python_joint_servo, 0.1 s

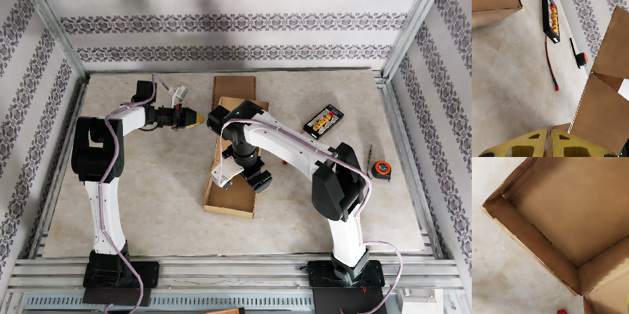R joints 46 114 102 -83 0 -81, 243 -40 137, -5 -5 -100, 79 61 -7, 92. L joints -2 127 85 -15 73 -10, 448 102 115, 7 -96 -26, -39 -27 88, 0. Camera -179 -23 966, 50 1 -87, 0 -100 -2
right.servo_j([0.810, 1.988, 1.784, -1.442, -0.006, -1.416])
right.gripper.move(0.092)
left.servo_j([-0.040, 2.210, 1.482, -0.269, 1.276, -0.169])
left.gripper.move(0.000)

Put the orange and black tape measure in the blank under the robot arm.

right.servo_j([0.718, 1.848, 1.646, -1.375, -0.002, -1.227])
right.gripper.move(0.093)
